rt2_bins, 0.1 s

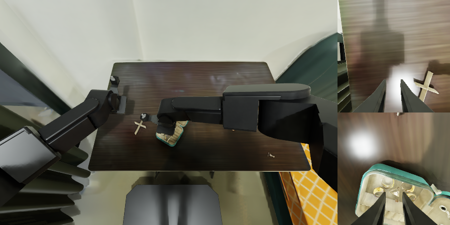R 479 28 29, -1 0 -100, 98 -19 -1, 25. L 558 230 88, 37 -3 -93, -8 -100 0, 21. Base. Camera 221 24 637, 50 0 -87, 0 -100 0

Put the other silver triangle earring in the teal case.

0 128 128 128 128 128 128 176 128 128 128 128 128 128 199 128 128 128
